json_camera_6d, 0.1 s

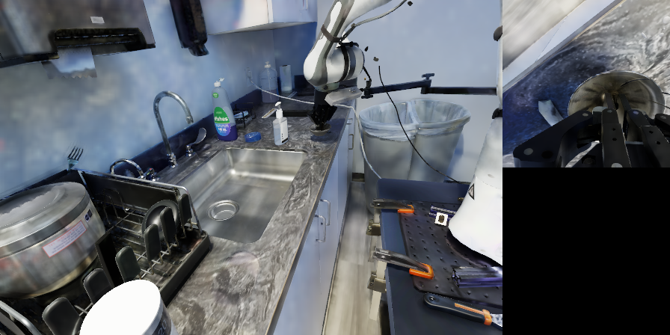R 275 -157 978, 5 78 62, -88 32 -34, 9. Camera 402, -14 -88 -46
{"arm": {"position": [0.275, -0.157, 0.978], "rotation": [0.467, 0.528, -0.709, -0.883, 0.325, -0.339], "gripper": 0.009}}

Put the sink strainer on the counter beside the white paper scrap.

{"arm": {"position": [0.274, -0.150, 0.993], "rotation": [0.485, 0.527, -0.698, -0.874, 0.329, -0.359], "gripper": 0.000}}
